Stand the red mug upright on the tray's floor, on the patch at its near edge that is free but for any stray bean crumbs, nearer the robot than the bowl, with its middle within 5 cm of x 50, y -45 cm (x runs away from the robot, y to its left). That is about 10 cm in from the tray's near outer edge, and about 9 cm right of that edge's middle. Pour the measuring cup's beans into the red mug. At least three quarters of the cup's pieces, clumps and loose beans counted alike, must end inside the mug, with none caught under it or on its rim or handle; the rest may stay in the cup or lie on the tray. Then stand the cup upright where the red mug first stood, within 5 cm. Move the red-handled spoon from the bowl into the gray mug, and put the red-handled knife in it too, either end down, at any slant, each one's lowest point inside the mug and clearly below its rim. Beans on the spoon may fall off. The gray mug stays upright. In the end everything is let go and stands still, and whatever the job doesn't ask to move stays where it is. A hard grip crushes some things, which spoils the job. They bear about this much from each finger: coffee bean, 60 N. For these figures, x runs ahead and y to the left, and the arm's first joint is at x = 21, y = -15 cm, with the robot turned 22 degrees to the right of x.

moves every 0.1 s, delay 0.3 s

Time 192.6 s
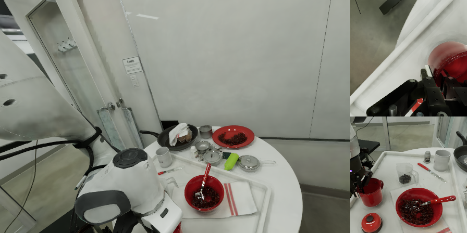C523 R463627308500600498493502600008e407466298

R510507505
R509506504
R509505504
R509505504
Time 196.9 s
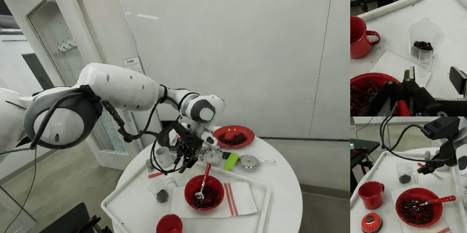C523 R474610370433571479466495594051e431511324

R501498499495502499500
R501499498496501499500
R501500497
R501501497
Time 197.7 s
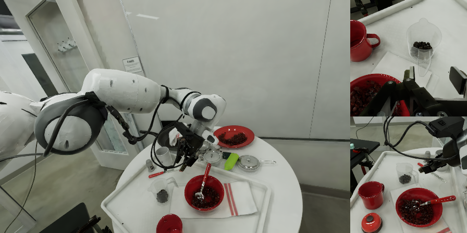C523 R475609371432570478468500595051e432515325

hold
hold
hold
R497504499
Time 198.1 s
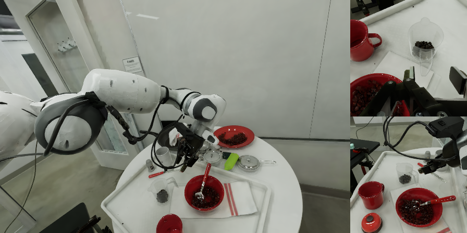C523 R475610370433570477468501595051e432515325

R495508498
R489519496501502500500
R483529494501503500500
R477537492501504499500
R472537491501504499500
R471530492502503499500
R472521493502503499500
R478510496503503499500
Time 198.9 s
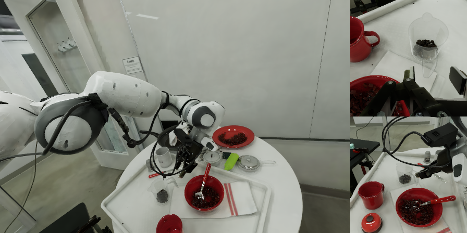C523 R472618368432570477469502595051e432515325

R483503499503502499500
R488499501503502499500
R491497502503502499500
R493498503503502499500
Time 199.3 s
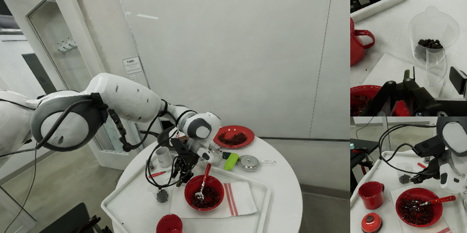C523 R466626366432570477470503595051e431512325

R494499503503502499500
R494499503503502500500
R494500503503502500500
R494499501503502500500
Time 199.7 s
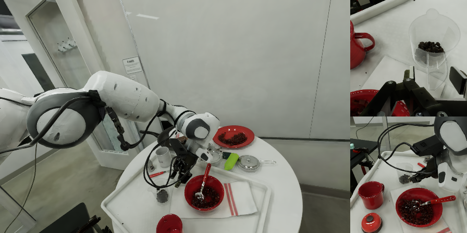C523 R465626365432570476470503595051e431511325

R494500499
R496500498
R497500497
R499501498
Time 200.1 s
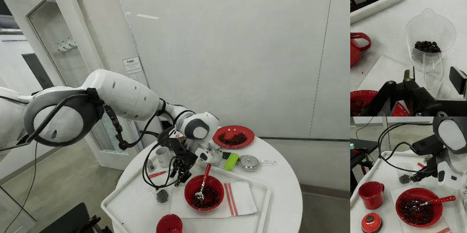C523 R465625367432571479471501596051e430509324

hold
hold
R502501501
R501500502
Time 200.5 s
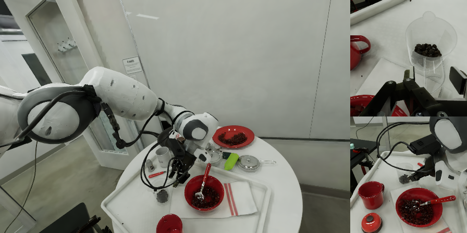C523 R463625366432571480472500596051e430507324

R501500502
R501500502
R501500502
R501500502
R501500502
R501501502500500500460
R501501502500500500460
R501501501500500500460
R500501501499500500460
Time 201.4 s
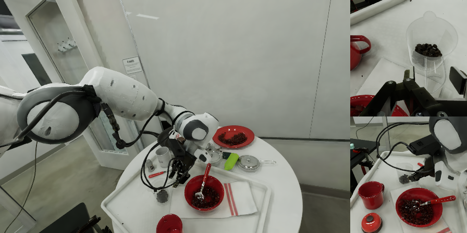C523 R464625366432571480472500596051e430507324

R500501500499500500469
R500502500499500500474
R500502500499500500474
R500502500499500500474
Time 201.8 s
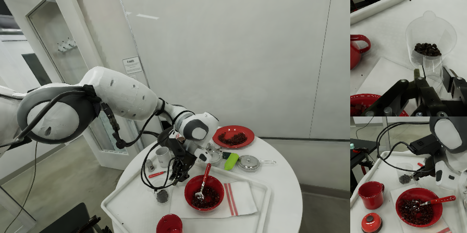C523 R464625366432571480472500596026e430507324

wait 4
R499496499
R499490499
R499474496
R499458493
R499438483499501500490
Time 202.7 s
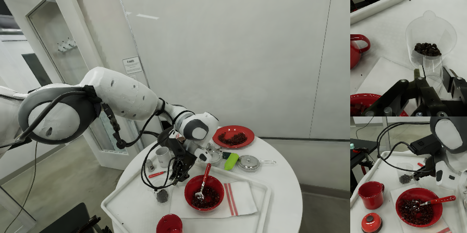C523 R464625366432571480472500596026e430507324

R499423474499503499490
R499423459497510495490
R497429447496517492490
R494445436494527488490
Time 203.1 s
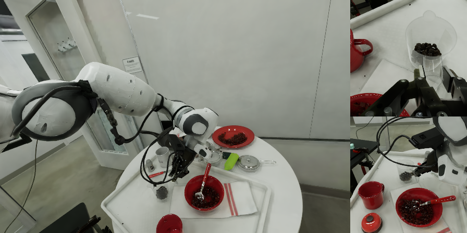C523 R465618366432571480472500596026e429503323

R491460431493535484490
R489472428492540481490
R486477427491543479490
R484479428491544478490
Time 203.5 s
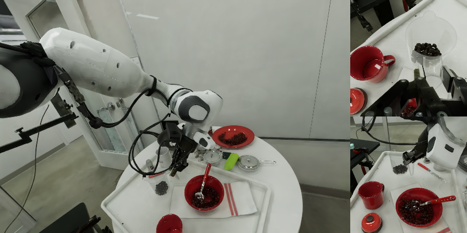C523 R470601354436576487488507599026e423487315

R483479429491544477490
R482478431492544477490
R482479432492544477490
R483479433492544477490
